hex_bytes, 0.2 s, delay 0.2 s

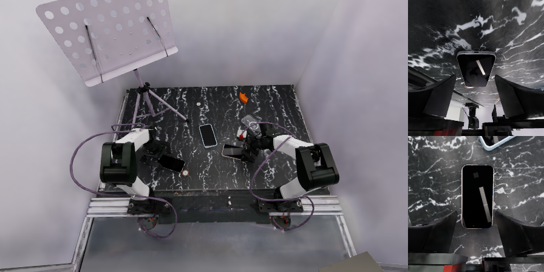R 184 918 444, -71 69 16, 24 2 97, 85. L -229 928 407, 6 100 -5, 32 3 95, 84. Camera 960, -2 86 51, 100 2 0

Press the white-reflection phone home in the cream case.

8CC7EC8F67D78128157918047FC82F800800800015
